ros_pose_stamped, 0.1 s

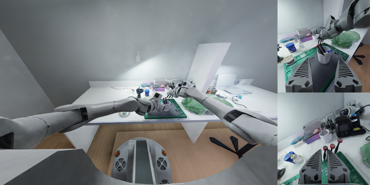R 551 -349 102, 83 -6 -56, -29 -89 -34, 23. L 316 -196 127, 64 -58 -50, -67 -74 0, 117. Base. Camera -236 28 577, 87 -1 -50, -2 -100 0
right_pose: {position: {x: 0.5506, y: -0.3487, z: 0.1018}, orientation: {x: -0.856, y: 0.215, z: -0.463, w: 0.082}}
right_gripper: {position: 0.0231}
left_pose: {position: {x: 0.3165, y: -0.1959, z: 0.1273}, orientation: {x: 0.807, y: -0.314, z: 0.467, w: 0.180}}
left_gripper: {position: 0.1174}
base: {forward: 0.0000, left: 0.0000, turn_left: 0.000}

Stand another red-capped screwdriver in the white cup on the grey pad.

right_pose: {position: {x: 0.5505, y: -0.3485, z: 0.1014}, orientation: {x: -0.856, y: 0.216, z: -0.463, w: 0.081}}
right_gripper: {position: 0.0221}
left_pose: {position: {x: 0.3166, y: -0.1958, z: 0.1275}, orientation: {x: 0.806, y: -0.314, z: 0.468, w: 0.180}}
left_gripper: {position: 0.1184}
base: {forward: -0.0001, left: -0.0001, turn_left: 0.000}
